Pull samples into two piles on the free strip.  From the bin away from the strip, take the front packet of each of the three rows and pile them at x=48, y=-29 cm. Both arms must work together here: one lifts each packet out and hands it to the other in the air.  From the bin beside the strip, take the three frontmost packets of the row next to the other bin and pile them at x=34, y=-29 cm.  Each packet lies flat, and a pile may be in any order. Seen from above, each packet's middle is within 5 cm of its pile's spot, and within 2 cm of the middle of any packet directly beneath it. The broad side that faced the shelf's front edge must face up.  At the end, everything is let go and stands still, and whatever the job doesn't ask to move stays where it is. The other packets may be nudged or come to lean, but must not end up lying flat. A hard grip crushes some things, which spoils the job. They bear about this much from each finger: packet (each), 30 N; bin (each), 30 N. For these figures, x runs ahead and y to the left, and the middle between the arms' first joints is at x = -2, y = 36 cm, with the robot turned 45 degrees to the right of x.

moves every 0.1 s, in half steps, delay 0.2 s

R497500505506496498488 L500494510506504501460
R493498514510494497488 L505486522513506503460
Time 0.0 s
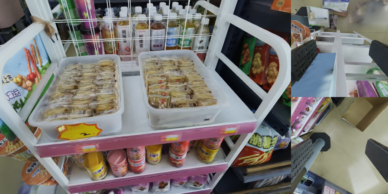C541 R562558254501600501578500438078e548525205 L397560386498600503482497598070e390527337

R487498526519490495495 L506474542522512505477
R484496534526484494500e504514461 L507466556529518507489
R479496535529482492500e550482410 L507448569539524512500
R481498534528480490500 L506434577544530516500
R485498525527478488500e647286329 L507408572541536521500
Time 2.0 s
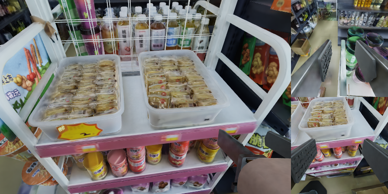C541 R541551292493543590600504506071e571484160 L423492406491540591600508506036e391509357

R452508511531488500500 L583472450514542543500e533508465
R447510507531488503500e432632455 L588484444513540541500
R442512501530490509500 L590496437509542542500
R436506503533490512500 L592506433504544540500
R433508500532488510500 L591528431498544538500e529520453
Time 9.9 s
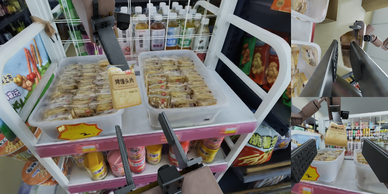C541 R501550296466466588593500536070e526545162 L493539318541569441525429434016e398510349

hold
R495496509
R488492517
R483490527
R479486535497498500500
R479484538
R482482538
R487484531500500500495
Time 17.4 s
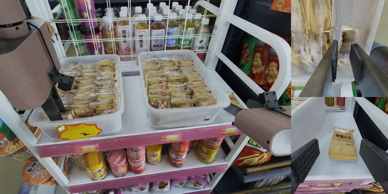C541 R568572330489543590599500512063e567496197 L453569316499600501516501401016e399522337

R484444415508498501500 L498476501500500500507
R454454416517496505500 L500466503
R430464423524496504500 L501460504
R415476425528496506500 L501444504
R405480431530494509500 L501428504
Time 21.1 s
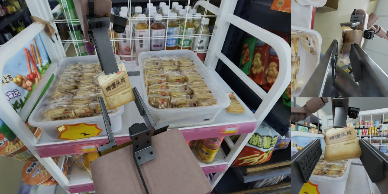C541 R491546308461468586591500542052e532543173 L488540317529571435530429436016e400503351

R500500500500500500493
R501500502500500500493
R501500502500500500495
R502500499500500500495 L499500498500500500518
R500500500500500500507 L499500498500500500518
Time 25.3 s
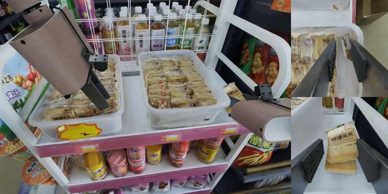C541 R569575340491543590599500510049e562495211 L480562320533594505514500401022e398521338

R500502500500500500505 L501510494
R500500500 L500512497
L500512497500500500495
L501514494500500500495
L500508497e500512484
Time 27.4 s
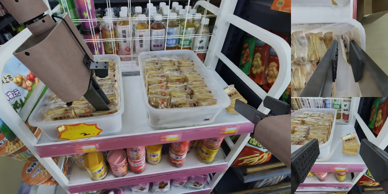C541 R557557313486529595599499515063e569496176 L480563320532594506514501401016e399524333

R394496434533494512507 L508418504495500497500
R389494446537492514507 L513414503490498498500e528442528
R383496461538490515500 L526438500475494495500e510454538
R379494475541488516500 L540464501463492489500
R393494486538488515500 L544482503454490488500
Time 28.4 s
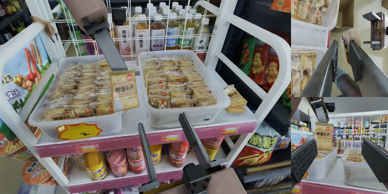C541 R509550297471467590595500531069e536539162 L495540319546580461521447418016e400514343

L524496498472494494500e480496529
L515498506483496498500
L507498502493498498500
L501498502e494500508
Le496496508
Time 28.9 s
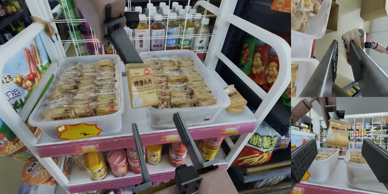C541 R508550297471466589595500531069e535541163 L501539319552567448523430432016e397515346

hold
hold
hold
R496498508
R494494518
R488490530
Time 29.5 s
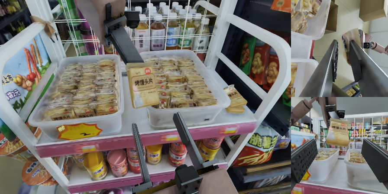C541 R508550298471466589595500531069e534541165 L501539318553567447522430433016e396515347

R485488538
R484484541501498502500
R484484541
R489486534500500500495
R490488526500500500495
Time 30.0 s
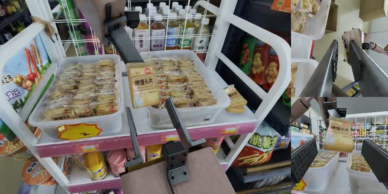C541 R504547307471466589595500531068e533542170 L501539318553567447522430433016e396515347

R494494515500500500493
R498496504500500500493
R500500500500500500493
R500500500500500500493
R500500500500500500493
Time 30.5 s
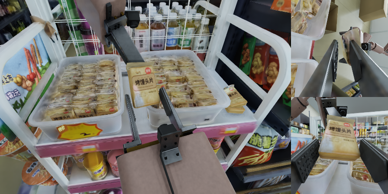C541 R503546310470466589595500531057e533542173 L501539319553567448522429433016e396515347

R500500500500500500493
R500500500500500500493
R500500500500500500493
R500500500500500500493
R500500500500500500495
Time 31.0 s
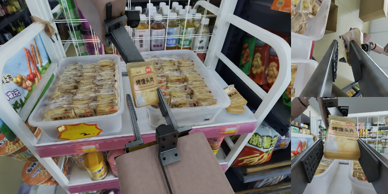C541 R503546310470466589595499532049e533543173 L501539319553567448522429433016e396515347

R500500500500500500495 L500502500500500500518
R500500500500500500507 L500502500500500500518
R504510489 L498488510500500500506
R508522478 L494478521e488472539
R530524486492502499500 L493484536511502501500e487462547
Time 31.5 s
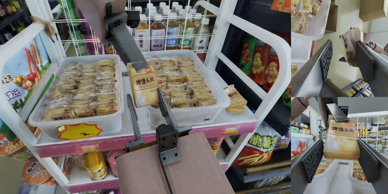C541 R503546309470466589595499532049e534541172 L501539319552567447522429433034e396513348

R550520498483506495500 L492496548523506499500
R585502521470510491500 L496516549537510498500
R609488542458514490500 L498532548547512498500
R620484552459514487500 L500538547550512498500
R620490555460514486500 L500538547548512499500e497482515
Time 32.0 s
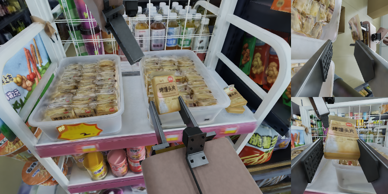C541 R520550312476487596597503524049e545532170 L499540330550578462517448416034e395506355

R617498562463512486500 L500536547548512499500e497486513
R613506565464508488500 L499538550550514498500
R609514571467506488500 L500534544546512499500
R606516576470504488500 L499532540541510500500
R591518567474502490500 L500524528530508499500e502532477
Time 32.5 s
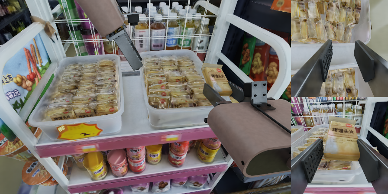C541 R553555329487527595599503513049e566501187 L499550344548588497504494400034e395505356

R575518557480500491500 L500516518520506499500e503538472
R548506546486500493500 L501510507507502499500
R528506531491500495500
R513504515495500497500
R499500506 Le502510490
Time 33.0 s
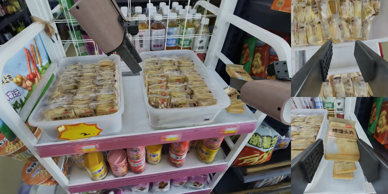C541 R568559340490541590599501510049e568483207 L499553347548587506500506400034e395509354

Le502510490
hold
hold
hold
R500512500 L516504500504498499495
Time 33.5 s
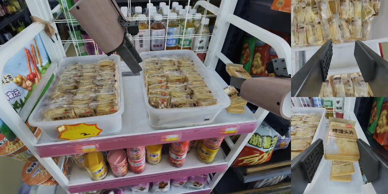C541 R569559340491542590599500510049e567483210 L499553347549587506500506400034e397509351

R501526502 L531508503507496499495
R501542502 L555514504511492501493
R497554500 L573516507514490501493
R497544500 L567510502510494500495e554482443
R497532500 L553508498507494499500e544486449
R497524500 L529512494
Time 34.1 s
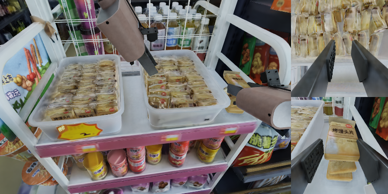C541 R569569341491542590599500510049e564489212 L514557350548586518508516402022e405506344

R497522500 L506518492
R497512500498500501515 L499518496
R498504501498500501515 L499520496
R500500500500500500505 L500520497
L500520497
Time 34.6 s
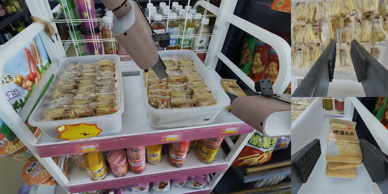C541 R568573341490543590599500510063e563493213 L516560348548586519508517402022e408506339

L499512498
hold
hold
hold
L499504498
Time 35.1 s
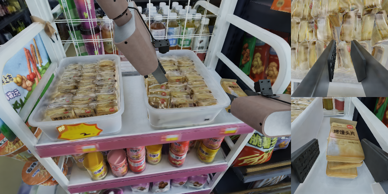C541 R568572341490543590599501510063e562493213 L516563348548586519508517402022e408508339

L499508498
L499508498
L500506497
L501506494
L501504492
L500504490
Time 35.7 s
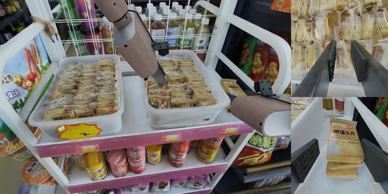C541 R568572341490543590599501510063e562493213 L516565347548586519509517402022e408509338

L500506490e503510485
L501506492e505510483
L501506489
L501508494
L499510498
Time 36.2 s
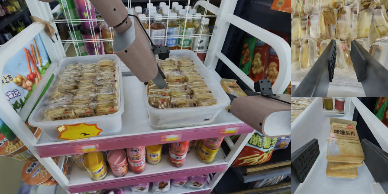C541 R568572341490543590599501510063e562493213 L516566345548586519509517402022e408510336

L499508498
L500508500
L500506500
hold
hold
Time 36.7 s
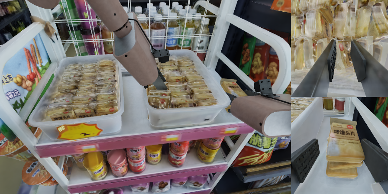C541 R568572341490543590599501510063e563493213 L516568345548586519508517402022e408511335

hold
R501492492 L500504500490500500500
R505482483 L501508502482500500500
R509476477 L500510503479500499500
R508476472 L500512503479500499500
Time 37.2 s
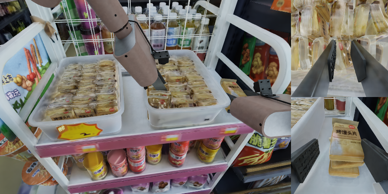C541 R568570339490543590599501511063e565490209 L516569344548587511508509401022e407511336

R509468457 L500512503477498498500
R509460441 L500510503477498498500
R500454425504500499500 L500506503489500499495e493486523
R487450415508498501500 L500502503497500500495e495486522
R459464415517498505500 L499500506500500500493
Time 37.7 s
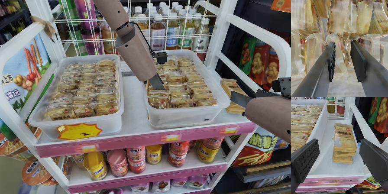C541 R568561327489541590599499512063e570488195 L516572344549587498509493401019e406510339

R433480418525496505500 L500500503500500500493
R423492421528496508500 L499494506500500500494
R414502423529494510500 L499490508500500500495
R416506435533494512507 L499482508500500500507
R419508445536496512507 L499476506
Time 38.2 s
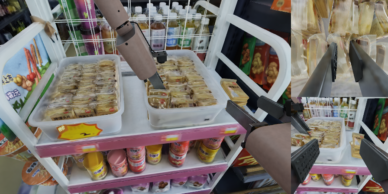C541 R547553307482515597598498519065e565506168 L516571346549587498508493401017e406507342

R423506462539494512500 L501464504
R427506474541492516500 L501458504
R434504489544494516500 L501436507e503464523
R438500499545494515500 L501418507e506452526
R448500503539494512500 L501416494492498496500
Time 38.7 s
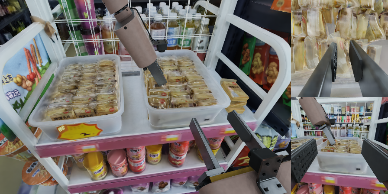C541 R531552300476479595597500524069e548529163 L516561347549587497509492401017e406503344

R453496505534494511500 L498422478481494495500
R467496504525496508500 L495446455464490493500
R477496506517498505500 L494468435451488491500
R488498504507498502500 L493482428448486491500e466540515
L492484427447486489500e460546514
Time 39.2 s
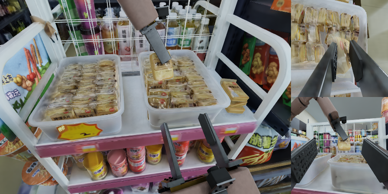C541 R521552300475453584596500528069e533543178 L516544338554582480514468406017e404500348

L491484435453488490500
L491488445458488493500
L494492458469492494500
L496496473479496496500e478520508
L497498487489498499500e487502513
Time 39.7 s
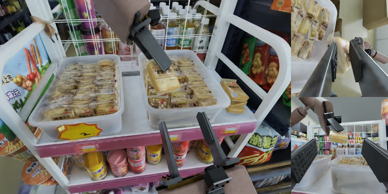C541 R520552300475452584596500529069e531543180 L514540321564564456520432430017e397511349

hold
hold
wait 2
R498496510504500502500
R492490519508502504500
R488484533511502504500
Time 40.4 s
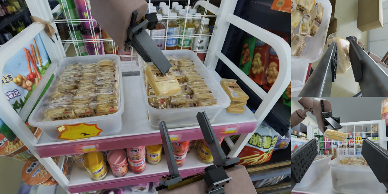C541 R520552300475451584596500529069e530543183 L513540320564562455521429432017e395513350

R485480538514502504500
R484476541511502504500
R486474543507500502500
R491478533503500500495
R492480525502500499495
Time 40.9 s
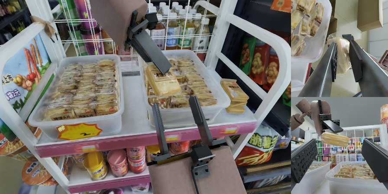C541 R516547311478443579596501528068e525544195 L513540320564562455520429432017e395513350

R495490512502500499493
R498498504500500500493
R501498502500500500493
R502500499500500500493
R500500500500500500493
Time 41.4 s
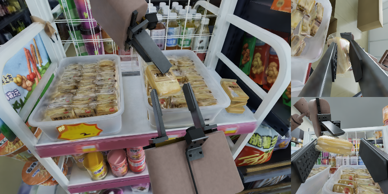C541 R515545313477443579596500528057e524543198 L513540320564562455520429432017e395513350

R500500500500500500493
R500500500500500500493
R501500502500500500493
R503500500500500500493
R502500499500500500495
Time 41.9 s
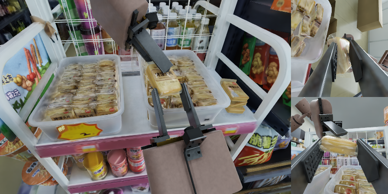C541 R515545313476443578596500529048e524543198 L514540320565562455520429432017e395513350

R500500500500500500495
R501500502500500500507 L500502500500500500517
L500502500500500500517
R501512489 L499490508500500500506
R504524476 L497480518e493476526
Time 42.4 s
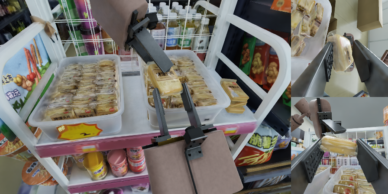C541 R515545313477443579596500528048e524543198 L513540320564562455520429432033e394512351

R519536466494502499500 L492484528508502501500e492466535
R533546458492502499500 L485492535517504502500
R576538466472506494500 L481516531529508504500
R615524483454510491500 L479538525540512508500
R633522479447510489500 L479546522543514509500
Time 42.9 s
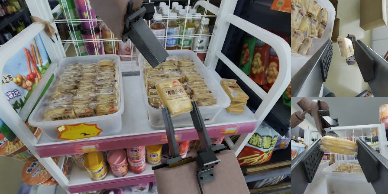C541 R527554306479455587597502524048e533538187 L510540327560570462519441421033e394507355

R637520481446512487500 L479546522543514509500
R635516482447512486500 L481542521539512507500
R640514481447510486500 L484536518535510505500
R617526498455510485500 L486528514527508504500e509520477
R598536513463510486500 L492518509518506503500e511528473
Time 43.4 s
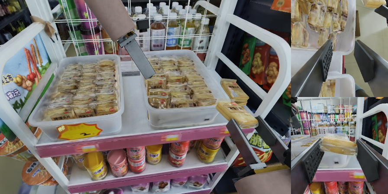C541 R558559303485499599599505515048e554524166 L505550332552583482512472405033e396504356

R552548535477508493500 L497510500507500502500
R515564547486506496500
R499550542493502498500
R493534532
R494516515 Le503512487
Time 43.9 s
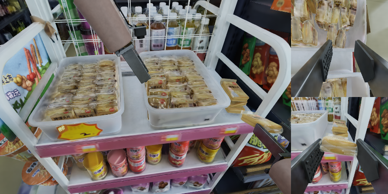C541 R571572310493521598600500507048e562513171 L503552334550586488511480403033e397507353

R497504505 Le503512487
hold
hold
hold
hold
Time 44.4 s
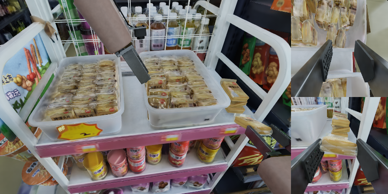C541 R571574312493521598600500507048e560517177 L504553334550585488511480403032e398507351

R498510510500502500500 L511510504500502500495
R498522520 L523518507500504500495
R496526529 L543528514498504501493
R494528533 L558536520497504500494
R492514538 L552532517499504498500
R492504540 L543528514
R493498542 L525524508
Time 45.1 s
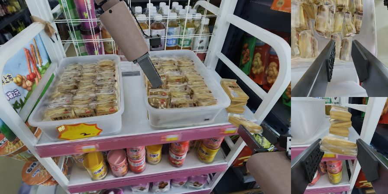C541 R571580319494521598600500506048e557520185 L515561338550585485506480402024e403504348

R494498541 L508522504
R494498541 L501516502
R493498542 L500510500
R493498542 L500512503
R493498542 L499514506
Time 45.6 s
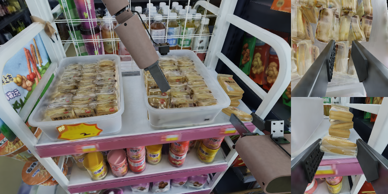C541 R570580329494521598600500506048e554520195 L517565339550585485506479402024e406503345

R493498542 L498516504
R494498541 L500518503
R494498541 L500512500
R493496542
R492496535
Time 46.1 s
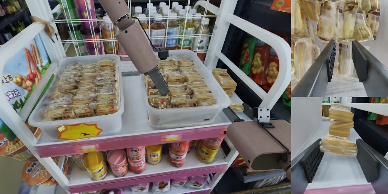C541 R569581340494521598600500506048e549520208 L517569340550585485506479402024e406504345

R493496526
R495498522 Le501492504
R495498519 Le499492506
R497498500
R500498482
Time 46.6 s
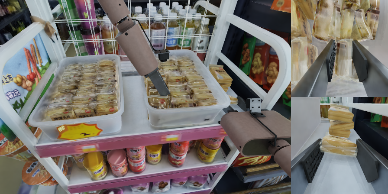C541 R568580346494521598600500507048e547519214 L517569339550585485506479402024e406504345

R504502471
R508506465
R505504468
R506504469
R503504482497500500515
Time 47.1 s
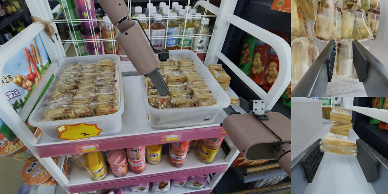C541 R568579339493520598600500507048e550519208 L517569339550585485506479402024e406503345

R502502493497500500515
R502500499500500500506
hold
hold
hold
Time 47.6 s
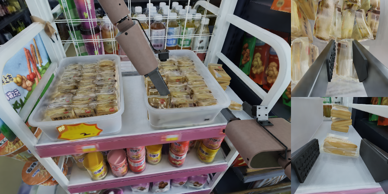C541 R569580337493522597600500507062e552519204 L517569339550585485506479402024e406503345

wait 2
R502492493 L500506500
R505482483 L500512497
R508478472 L499516496
R509478470 L499518496
R508470452 L500512497498502501495
